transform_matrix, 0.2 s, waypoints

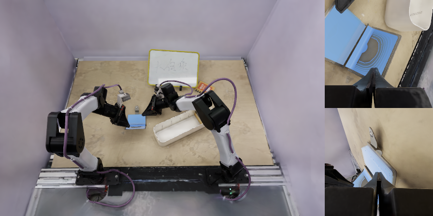R 333 100 29, 6 86 -50, -5 -50 -86, 0. L 241 176 83, -1 -79 -62, -65 -46 60, 0. Camera -159 13 957, 49 -1 -87, -1 -100 1
right matrix: 0.997 -0.053 0.061 0.333 -0.079 -0.501 0.862 0.100 -0.015 -0.864 -0.503 0.029; gripper: 0.000
left matrix: 0.761 -0.649 -0.009 0.241 -0.405 -0.463 -0.788 0.176 0.508 0.603 -0.615 0.083; gripper: 0.000

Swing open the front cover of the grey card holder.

right matrix: 0.996 -0.068 0.050 0.329 -0.078 -0.518 0.852 0.098 -0.032 -0.853 -0.521 0.023
left matrix: 0.566 -0.824 -0.021 0.226 -0.593 -0.390 -0.704 0.178 0.572 0.411 -0.709 0.070
